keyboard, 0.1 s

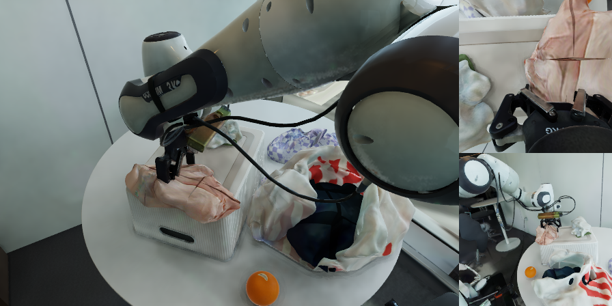R -118 531 543, 2 100 -1, -40 0 -92, 88. Camera 706, 0 64 77, 100 0 0

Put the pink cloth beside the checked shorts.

-
